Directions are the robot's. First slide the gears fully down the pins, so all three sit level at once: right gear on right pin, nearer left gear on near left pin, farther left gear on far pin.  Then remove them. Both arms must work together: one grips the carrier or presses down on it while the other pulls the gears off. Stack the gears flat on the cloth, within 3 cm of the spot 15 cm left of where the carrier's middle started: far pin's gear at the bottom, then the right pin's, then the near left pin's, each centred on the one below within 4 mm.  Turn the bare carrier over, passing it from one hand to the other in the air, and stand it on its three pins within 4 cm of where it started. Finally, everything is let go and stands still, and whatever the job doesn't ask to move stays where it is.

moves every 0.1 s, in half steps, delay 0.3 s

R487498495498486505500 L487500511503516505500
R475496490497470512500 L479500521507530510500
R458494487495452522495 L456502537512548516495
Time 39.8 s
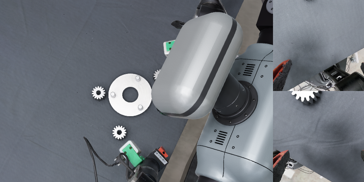C576 R536799349488598485493514599091 L505794273508592539572468561090

R447492481493440528495 L443502543515560522500
R440490482493438528493 L430502547515562526494
R439492485493438528500 L431500549517564525500
R444492485493444526495 L433500550516562523495
R451494486493450523500 L435500549516558523500
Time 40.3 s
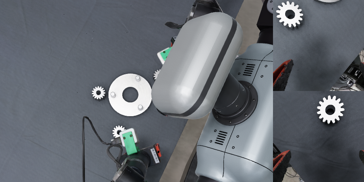C576 R528797344480595474452514587086 L499794280514589543594475521085

R461498488495458518500 L447502546514548520500
R466504490496464515500 L457506539510540515500
R475520490496476511500 L476522527506528508500
R483536493496486506500 L485536520504516505500
R495528494499492503500 L500528509502506499500
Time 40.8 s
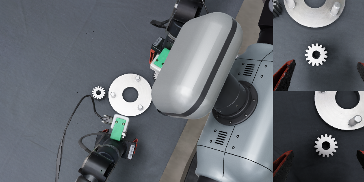C576 R516796341477588459415503553080 L484796291520587545594496466080

R500512496 L511514504
L510504502
L508502503
L508502503
L508502503
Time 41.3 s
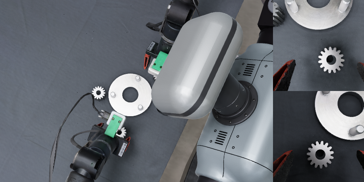C576 R513800340478587455410500544080 L480800294521587545590501456080

L507502501
L504502500
hold
hold
hold
R502518499500504500485 L507518501500502500491
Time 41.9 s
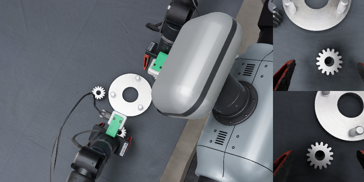C576 R513800340478587455410499544080 L481800294522587545590500456080

R505538497500508500485 L516536501500502500491
R510544493498508496482 L517544503500500500481
R510542493498506496489 L516542506499500498485
R503524496497504499460 L509526505499502498460
R503508496497502499460 L506510504500502500460
R502500499500500500460 L501502502500500500460
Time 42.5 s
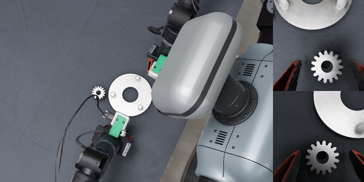C576 R513807339476587457412499547058 L483806294522587545590500456061

R500500500500500500460 L502502499500500500460
R500500500500500500460 L502502499500500500460
L502502499500500500460
R500480500 L502474499
R500458500 L502446499
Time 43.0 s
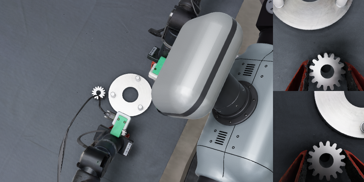C576 R514809339476586456412500548042 L483808295522586545590500455042

R495430504 L508418512
R493414512 L511402528
R483426542501498502490 L531426550504502505490
R474442566501496502490 L553452568504504505490
R469468582501498502490 L556484564505506502490
R467488587501498502490 L549502554507508501490
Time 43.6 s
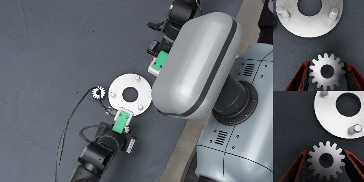C576 R513797340477587456412501548042 L486797296522588543591498458042

R476498569 L527518533
R481496552 L519524520
R491494522 L508512512
R495494507 L503502507
R498496501 L500496504
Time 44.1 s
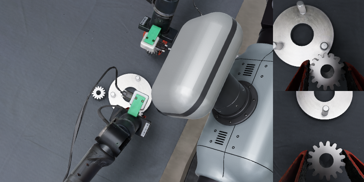C576 R507792357478587455410500544042 L496796307522587545590500456042

R498496501 L497494504
R500496500 L497496504
R500496500 L497496504
L497496504
L497496504
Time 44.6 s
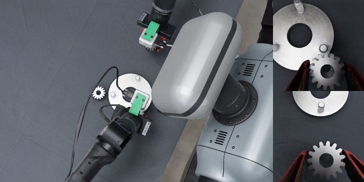C576 R507791359478587455410500544042 L496798308522587544590499457042

L499496503
hold
hold
hold
L510496515
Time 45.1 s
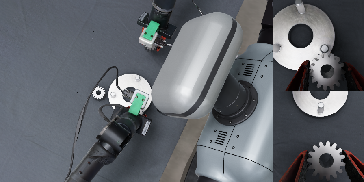C576 R507791359478587455411500545042 L496798308522587544590499457042

L517492530
L518500532
L514512524
L508520512
L505526502
L504528498
L502528499
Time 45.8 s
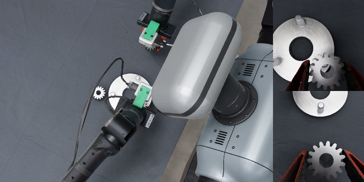C576 R507791359478587455411500545042 L499797314522586546590501456042

L504520498
L504512498
L503508496
L503506496
L503506496
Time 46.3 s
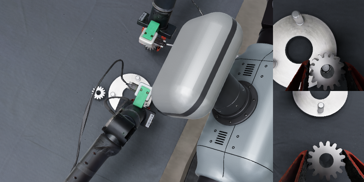C576 R507791359478587455411500545042 L499801314522586546590501456042

L501506497
L501504497
hold
hold
hold
L500512500
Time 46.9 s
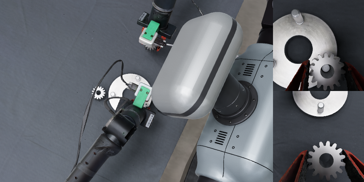C576 R507791359478587455411500545042 L499802314522586545590501456042

L500524500
L503526501
L503522501
R497500493 L501512502500500500517
R493500486 L501504502500500500517
R490500474 L503502501500500500515
R485500465
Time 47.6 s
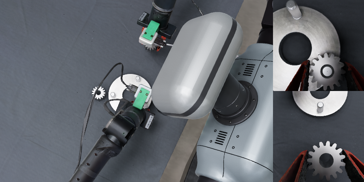C576 R507791359478587455411500545042 L499806314522587545590500456042

R485500456 L498474501
R484500454 L498444501
R485500456 L468440511
R486500458 L437452522
R489504463 L391474533502498504511
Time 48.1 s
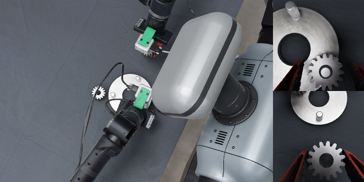C576 R504791353478587456411501546042 L499805314522587544590499457058

R491508467 L359490539500496504511
R495516476 L353500536498494505512
R497520484 L371498532500494504507
R497524486 L415518521501496502505
R495526485 L449536514
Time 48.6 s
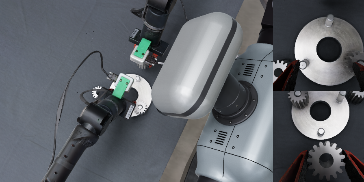C576 R501792346478587455411500545042 L482797321524586545589499454070

R497518486 L483528506
R498508492 L501514502
R498502496
hold
hold
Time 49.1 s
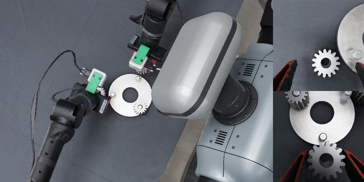C576 R500796343478587455411500545042 L466802324521587545590501456076

hold
hold
hold
hold
hold
R495506485
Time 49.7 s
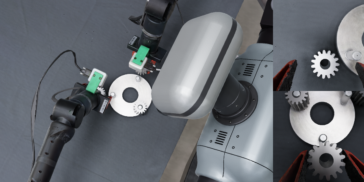C576 R500797343478587455410500544042 L466802325522586545590501456076

R490510469
R490512465
R493514472
R497518488
R498518496
R496520497
R496522497
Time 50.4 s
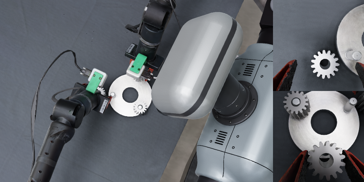C576 R498799337478587455410500545042 L466802325522586545590501456076

R502520499
R503508501
hold
hold
hold
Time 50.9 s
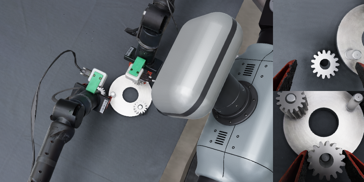C576 R497803337478586455411501545042 L466802325522586545590501456076

hold
R501510502 L501514502500500500488
R498518501 L503530505500500500488
R500520500 L505536506500500500483
R500516500 L507534505500500500489
R500508500500498500518 L504520505500500500460
R499504498500498500518 L501508502500500500460
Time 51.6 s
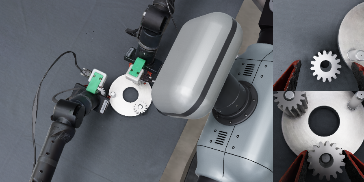C576 R497805337478587455410500545042 L466805325522586545590500456062

R499502498500500500515 L500504500498500501460
L499504498498500501460
R504478505 L499476498498500501460
R507454510 L499450498
R511452499495512507500 L499422494
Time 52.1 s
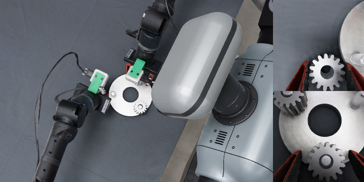C576 R497807337478587455410500544058 L467808326522586546590500456042

R515464490489526514500 L496398497
R529484468483534519500 L508418476504502505490
R536496456477542522500 L521446456503500505490
R546502440473550527500 L524486457
R552502433470556530500 L517508472
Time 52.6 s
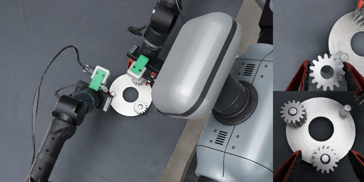C576 R497798335465582454417495555058 L470796324523587544590498456042

R554504434470550526500 L512522492
R548502434471542523500 L512524503
R533518444477534518500 L505514506
R523536451482528513500 L503502505
R505554469491516504500 L498498505
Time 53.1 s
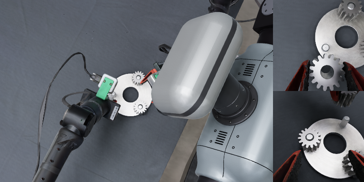C576 R505797323426557464452493588058 L475795318522587544590500456042

R495564480 L497496504
R490556494 L497496504
R497548499 L499496503
R502526499 L499496503
R507520501 L499496503
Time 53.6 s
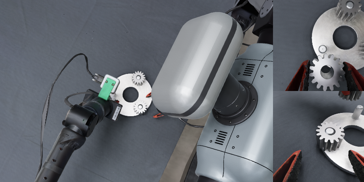C576 R507807315417547471467499595058 L476796318523587544590499456042

R510520502499502494500 L499498503
R511520504499502494500 L498498501
R511520504499500494500
R510518502499500494500
R511518504501502493500
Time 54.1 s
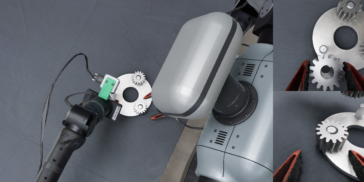C576 R505809314415544471467498594059 L475796318522587544590499456042

R509518505501502493500
R509518505501502493500 L507500514
R509518505501502493500 L517502530
R511518504499502494500 L522508532
R509518505499502494500 L521514525
R511518504501500493500 L514522511
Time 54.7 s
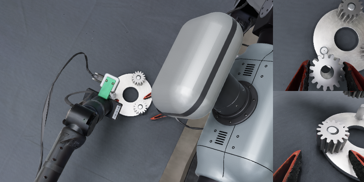C576 R505809314415544471467498594059 L476796320522587545590500456042

R511518504501500493500 L510526502
R511518504499502494500 L506528499
R509518505499502494500 L505528502
R509518505501500493500 L507518501
R511518504501500493500 L507514497
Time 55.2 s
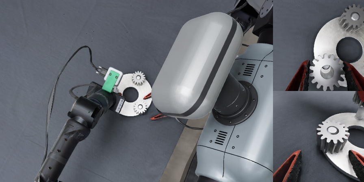C576 R505809314415543471467498594059 L477799324521587545590501456042

R509518505501500493500 L505510496
R509518505501500493500 L505506496
R511518504501500493500 L505506496
R509518505501502493500 L505506496
R509518505499502494500 L503504496
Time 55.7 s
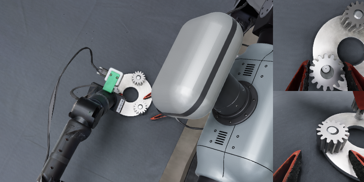C576 R505809314415543471467498594059 L478801325522587545590500456042

R511518504499500494500
R511518504501500493500
R509518505501500493500
R509518505501502493500
R509518505501502493500 L500512500
R509518505501502493500 L501524502
R509518505501502493500 L503526501
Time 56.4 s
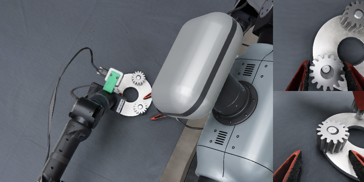C576 R505809314415543470467498594059 L478801325522587545590501456042

R509518505501502493500 L502522499
R509518505501502493500 L501512502502500499517
R509518505501502493500 L501506502502500499517
R511518504501500493500 L500504500499498498514
R511518504501500493500
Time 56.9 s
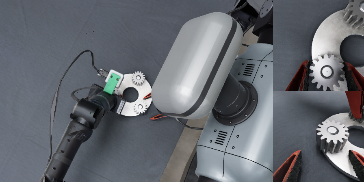C576 R505809314415543471467498594059 L478806325522587545590500456042

R509518505501502493500
R509518505501502493500
R509518505501502493500
R511518504499502494500
R509518505501502493500
R509518505501500493500
R511518504501500493500
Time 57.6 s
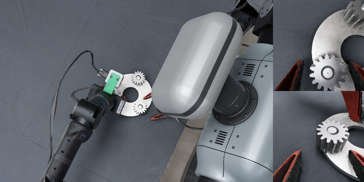C576 R505809314415543471467498594059 L478806325522587545590500456057

R511518504501502493500
R509518505501502493500 L500500500500500500460
R509518505501500493500 L500500500500500500460
R509518505501500493500 L500500500500500500460
R509518505501502493500 L502500499500500500460
R509518505498502492500 L500500500500500500460
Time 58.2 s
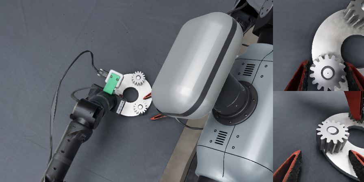C576 R505809314415543471467498594059 L478806325522587545590500456043

R511518504498502492500 L502500499500500500460
R511518504501500493500 L502482499
R509518505501500493500 L500464500
R509518505501500493500 L497446499
R509518505501502493500 L497430504
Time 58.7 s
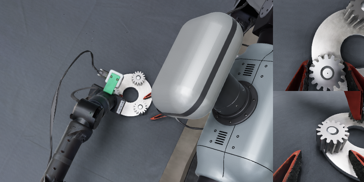C576 R505809314415543471467499594059 L478806325522587545590500457042

R509518505501502493500 L497438493
R509518505501502493500 L492452479
R509518505501502493500 L486476449
R509518505501502493500 L480494423
R509518505501502493500 L478504395
